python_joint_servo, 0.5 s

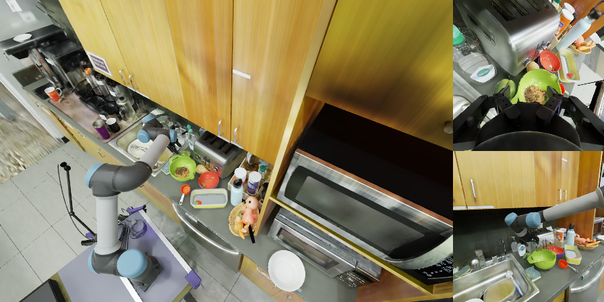R joints -153 -49 66 -97 -127 77, 644 320 180, 16 -59 -79, -75 -59 29, 85. Camera 80 -481 1316, 51 36 -78, 58 -81 0
arm.servo_j([-2.663, -0.859, 1.144, -1.686, -2.209, 1.349])
arm.gripper.move(0.085)

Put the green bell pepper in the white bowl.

arm.servo_j([-2.656, -0.577, 0.720, -1.407, -2.159, 1.471])
